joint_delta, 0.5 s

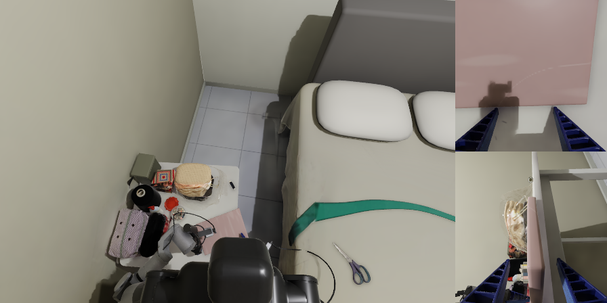R joints 3 -20 56 -53 -27 -63 -12, 245 -56 7, 88 48 0, 0 0 -100, 57. L joints 0 38 -27 -128 32 89 116, 207 173 15, 7 -20 -98, -93 -37 1, 69. Camera 72 -5 1328, 46 3 -89, 3 -100 -2

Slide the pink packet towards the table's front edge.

R500500500500500500500497 L491494494505498502499499
